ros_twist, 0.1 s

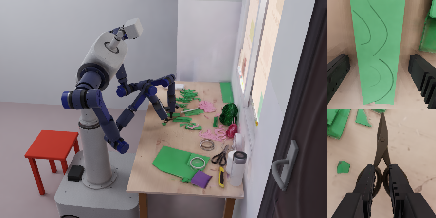R 355 32 110, 42 18 -89, 37 -93 -1, 12. L 369 222 15, 0 0 -100, 14 -99 0, 53. Camera 504 -1559 1275, -9 82 -56, 99 10 0

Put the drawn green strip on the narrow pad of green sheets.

right_twist: {linear: {x: 0.000, y: 0.000, z: 0.000}, angular: {x: 0.00, y: 0.00, z: 0.00}}
right_gripper: {position: 0.009}
left_twist: {linear: {x: 0.000, y: -0.001, z: -0.005}, angular: {x: 0.00, y: 0.00, z: 0.00}}
left_gripper: {position: 0.054}
